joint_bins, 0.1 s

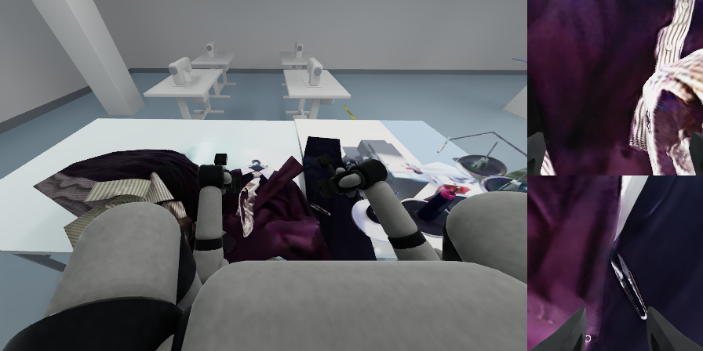R joints 5 30 -7 -138 22 85 1, 490 -175 211, 53 11 -84, 37 -92 11, 37. L joints 13 3 0 -136 -12 86 -12, 516 211 199, 59 1 -80, 2 -100 0, 89. Torso joints 652. Base. Camera 64 57 706, 71 0 -70, 0 -100 0

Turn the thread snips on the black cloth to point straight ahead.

119 142 119 139 129 119 120 102 128 128 128 128 128 128 128 255 128 128 128 128
